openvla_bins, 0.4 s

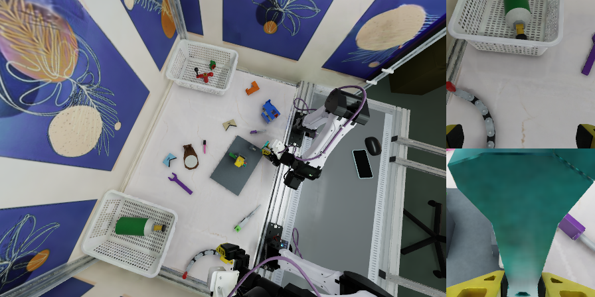R 202 0 771, -68 -40 62, 58 -81 12, 17. L -18 350 490, -75 3 66, 17 -96 23, 70. Camera 847, -1 -23 -97

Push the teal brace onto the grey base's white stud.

123 128 137 127 127 127 0 128 128 128 128 128 128 192
